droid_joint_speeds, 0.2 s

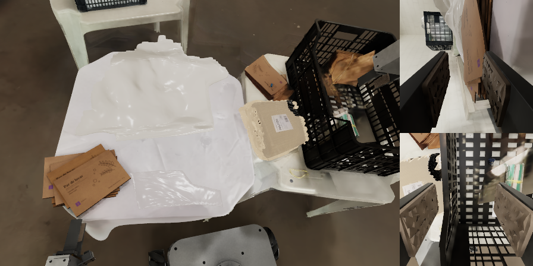R joints 45 37 -45 -97 123 58 56, 487 -378 308, 20 -5 -98, -22 -98 0, 47. L joints 121 56 -36 -97 107 68 -63, 258 488 52, 97 -13 -19, -19 0 -98, 27. Camera 176 295 725, 41 -24 -88, -19 -96 18

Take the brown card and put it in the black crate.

[0.00, 0.00, 0.00, 0.00, 0.00, 0.00, 0.00, 0.39, -0.27, 0.18, 0.12, 0.57, 0.35, 0.29, -0.22, 0.64]
